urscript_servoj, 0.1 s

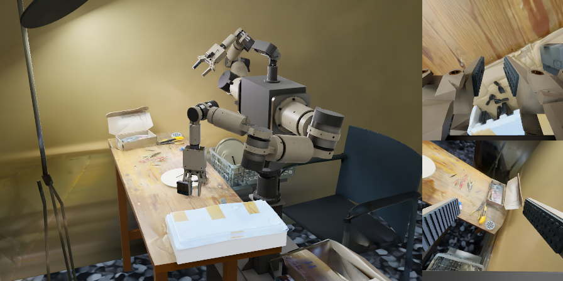R joints 122 25 -20 -118 -39 -114 -148, 178 -514 391, 76 4 -64, 34 -88 34, 76. L joints -14 79 1 -69 -103 94 63, 457 278 92, 0 -3 -100, -85 53 -2, 26. Camera 901 1678 835, -32 -88 -34, -94 34 0
servoj([2.1303, 0.4392, -0.3426, -2.0637, -0.6793, -1.9833, -2.5879]) # right
rq_move(0) # right
servoj([-0.2381, 1.3731, 0.0196, -1.2074, -1.7967, 1.6481, 1.1075]) # left
rq_move(167) # left

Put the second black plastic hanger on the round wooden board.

servoj([-0.2251, 1.2821, 0.0531, -1.1664, -1.7754, 1.6532, 0.9950]) # left
rq_move(165) # left
